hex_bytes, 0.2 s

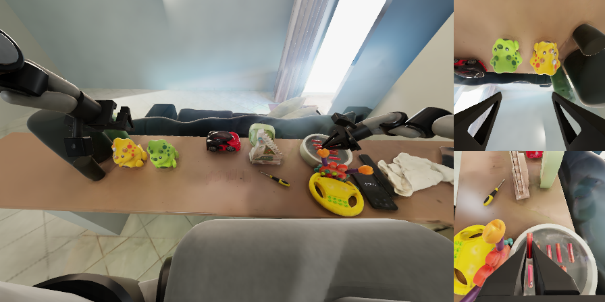R 390 400 403, -63 77 10, 18 1 98, 9. L -327 263 342, -2 89 46, -100 -1 -3, 90. Base. Camera 491, 0 73 69, 100 0 0

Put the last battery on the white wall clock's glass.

6F37F67E77EE7EE807FFF800800800800800800000800800800
